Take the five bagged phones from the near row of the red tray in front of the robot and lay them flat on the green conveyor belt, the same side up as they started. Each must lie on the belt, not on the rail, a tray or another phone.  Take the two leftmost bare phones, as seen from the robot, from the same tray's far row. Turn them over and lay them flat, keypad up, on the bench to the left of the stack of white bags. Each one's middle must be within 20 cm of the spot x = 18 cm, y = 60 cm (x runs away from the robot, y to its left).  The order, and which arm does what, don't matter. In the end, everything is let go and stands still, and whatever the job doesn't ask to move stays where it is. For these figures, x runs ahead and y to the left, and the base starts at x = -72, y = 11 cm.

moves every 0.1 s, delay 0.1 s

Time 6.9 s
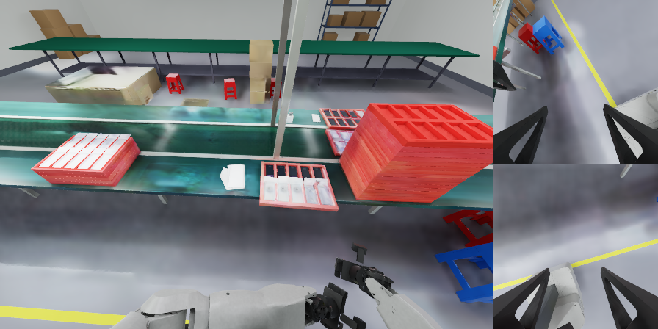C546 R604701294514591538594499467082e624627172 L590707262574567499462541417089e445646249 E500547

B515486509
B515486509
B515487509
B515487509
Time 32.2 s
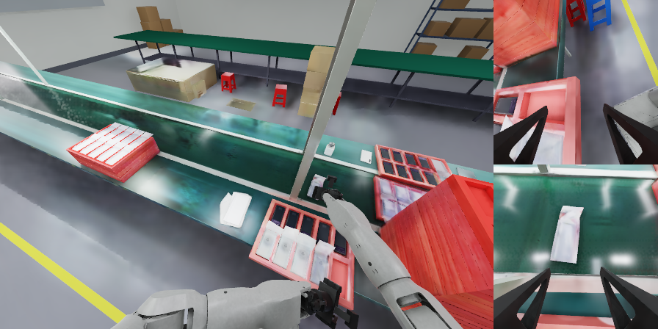C546 R607700380524576560593500463079e606647240 L589713268574567499462540417089e445650249 E500547

R496486380491496503500e525504392
R497485369490495503500e527496385
R497486361489496503500e526489380
R496487354487496503500e525482375
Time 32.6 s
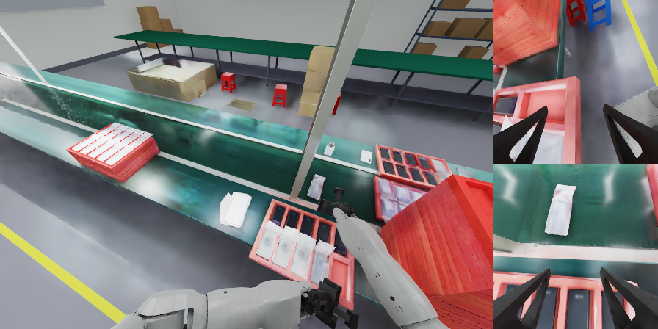C546 R607698358521580557594501465079e610648220 L589713268574567499462540417089e445650249 E500547

R494492347485497504500e523476373
R492496340484497504500e522468370
R491505349484498504500e521465380
R489513357484498504500e520463390
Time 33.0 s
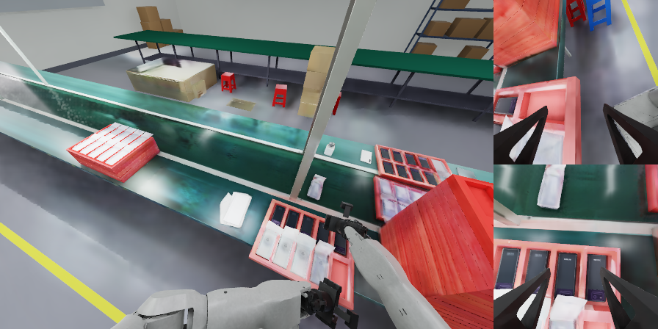C546 R606698335518584551594501465079e614646201 L589713268574567499462540417089e445650249 E500547

R488524373485498504500e518464406
R488533389486498504500e516468423
R491528414489498503500e513474442
R494521439492499502500e509481460
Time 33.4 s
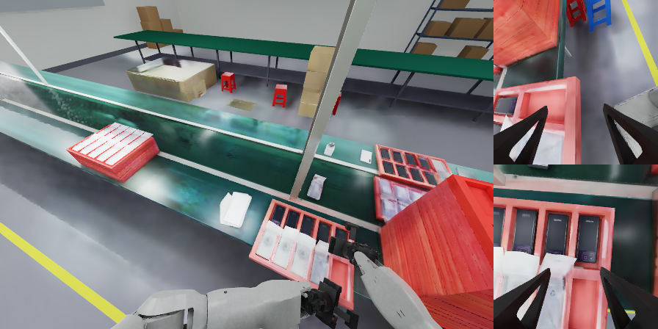C546 R603703313515589543594500467079e617641185 L589713268574567499462540417089e445650249 E500547

R498512466495500500500e505489478
R502504490
R502497504
R502498504
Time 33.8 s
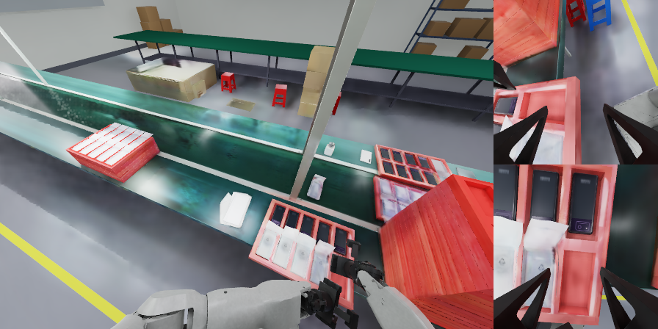C546 R602707300514592537594499467079e619637176 L589713268574567499462540417089e444650249 E500547

R501500501
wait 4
B501505500
B503509501
B504513501
B505517500
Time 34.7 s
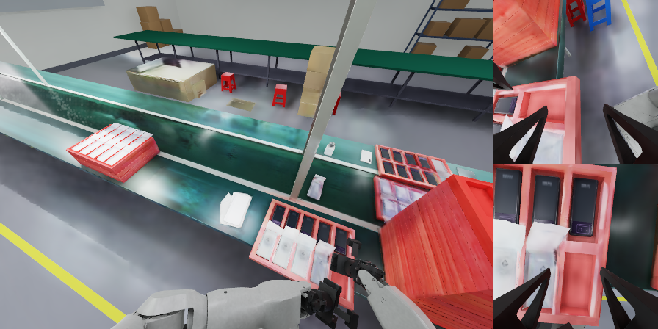C546 R602707301514592538594499467079e618637177 L588713268574567499462540417089e443650250 E500547

B505518500
B505518500
B505518500
B505518500
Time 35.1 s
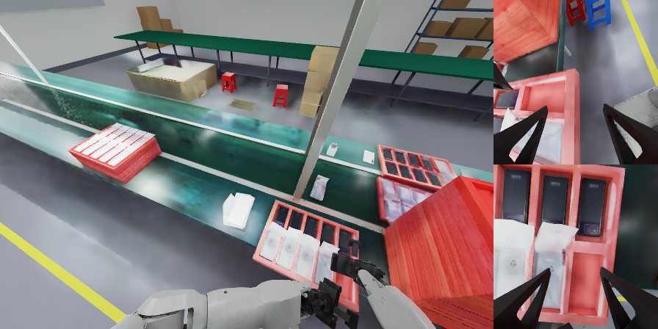C547 R603705299514591538594499467079e620635175 L589712266574567499463540417089e445649247 E500547

B505518500
B505519500
B505519500
B505519501
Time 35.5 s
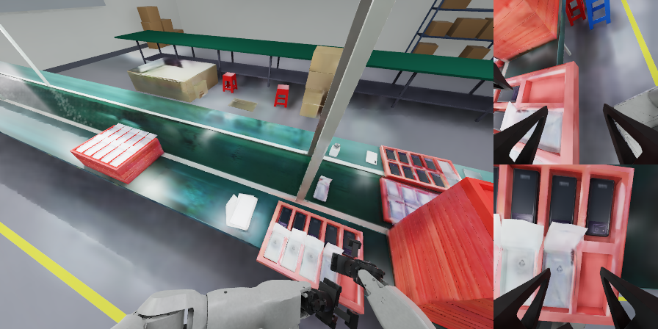C546 R602703296515591538594499466079e618633172 L588709263574567499462540417089e444646245 E500547

B505519501
B505518500
B505518500
B505518500
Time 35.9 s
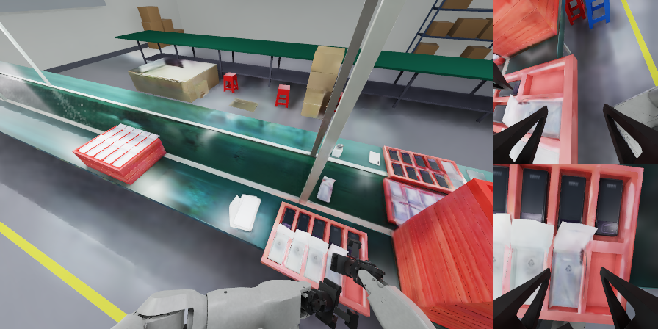C547 R601706291515591538594499466079e617636167 L587712258574567499462540417089e443649241 E500547

B504514500
B502509500
B501505500
hold
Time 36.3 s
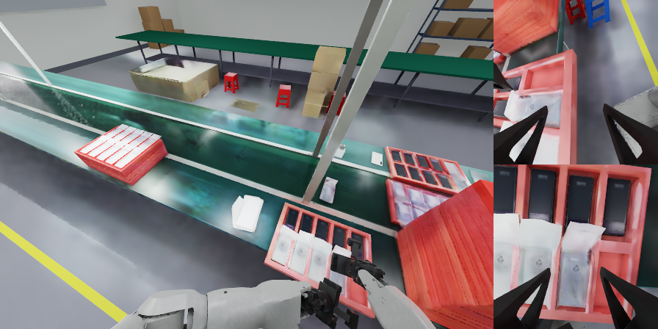C546 R599705297515591538594499466079e615634173 L585711264574567499462540417089e441648246 E500547

hold
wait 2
R501510500500499501500 L506506502
R502520500 L512511504
R504517500 L508514500
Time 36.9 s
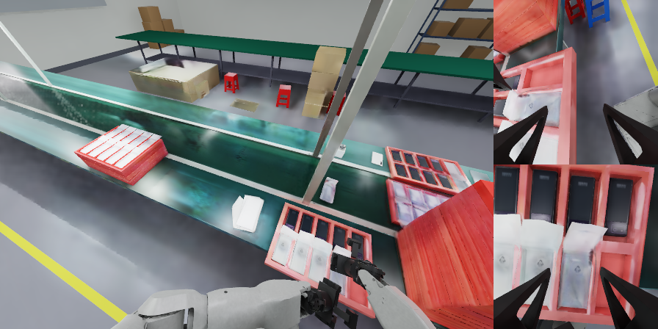C546 R600707297513591538594500467079e615634173 L586714265573568499461540417089e442648246 E500547

R501508499 L505511493
L501507493
Re506498501 L499505497
Re506498501
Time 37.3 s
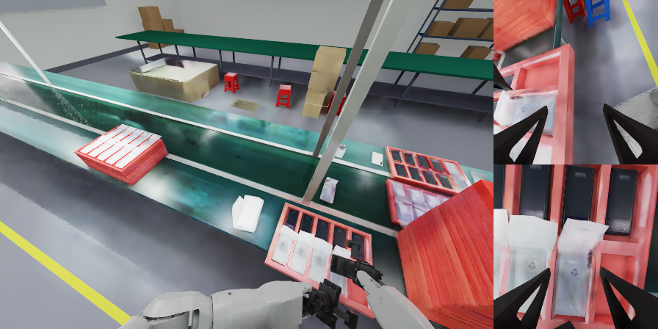C546 R601709297514592538594499466079e616634173 L587716264574568499462540417089e444649245 E500547

hold
hold
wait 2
R499505500 L501505496501501499500
R498510500501500500500 L502509493
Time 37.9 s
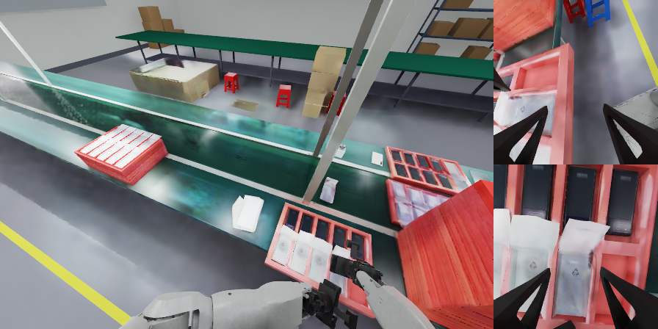C546 R600709297514592538594499467079e617634174 L587716264574567499462540417089e444649245 E500547

R498513499 L499511489
R499515496 L497509487
R499514494 L498507491
R499513493 L499506495
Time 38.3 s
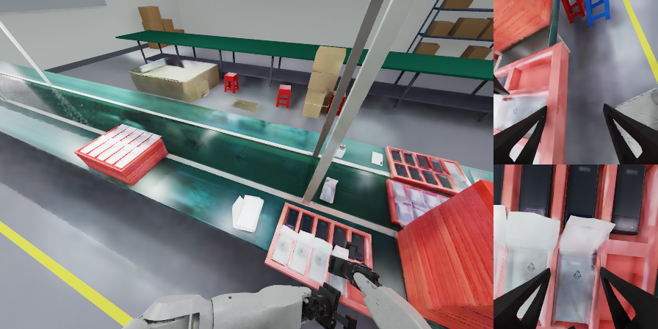C546 R600713296514591539594500467079e617634174 L587719261575567500462542417089e445649244 E500547

R499510494 L501507500
R499507496 L502508504e506503495
R499506497 L503508507e507503496
R499506497 L504505506
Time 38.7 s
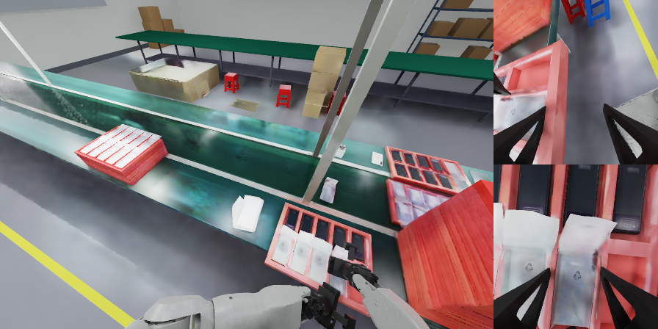C546 R600713296514591540594500467079e617634174 L587721262575567499462542418089e445649243 E500547

R499506497 L504501507
R499506496 L503499510
R499507496 L502499512501500499500
R499507496 L502499513503500498500
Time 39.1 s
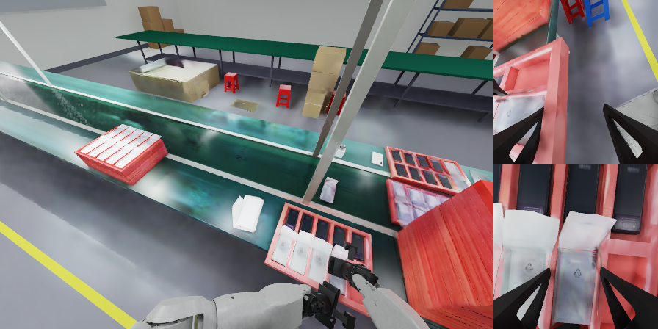C546 R600713296514591540594500467079e617634174 L588722263574567498461541417089e447650242 E500547

R499506497 L501499512503500499500
R499506496 L501499511
R499506496 L501498511
R499507496 L501498511
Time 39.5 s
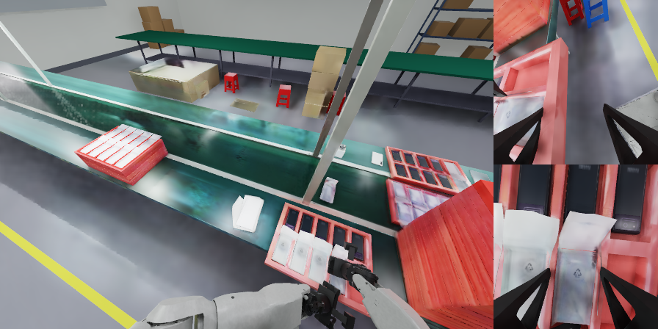C546 R600713296514591540594500467079e617634174 L588722263575566497461541418089e447650243 E500547

R499506497 L501498511
R499506497 L501498511
R499507496 L501498510
R499507496 L501498509
R499506496 L501498509
R499506496 L501496510504499498500
R499507496 L500493512507499497500
R499506496 L501490513509498495500
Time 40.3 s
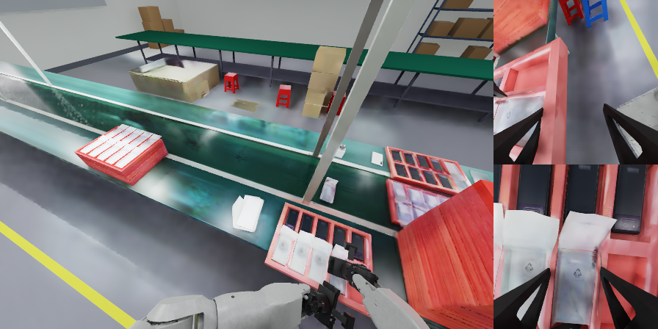C546 R600713297514591540594500467079e617634174 L588722263575566498460543419089e447650243 E500547

R499506497 L502487514510498494500
R499506497 L502486513510498495500
R499507496 L502486514510498495500
R499507496 L502486514509498495500
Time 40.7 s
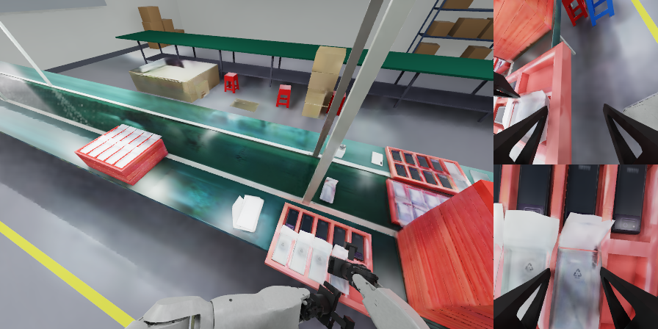C546 R600713297514591540594500467079e617634174 L588719264579562504462554425089e445649243 E500547

R499507496 L501487513508498496500
R499506496 L500489512506498497500
R499507495 L500491511504498498500
R499507495 L499495510502498499500e499502497
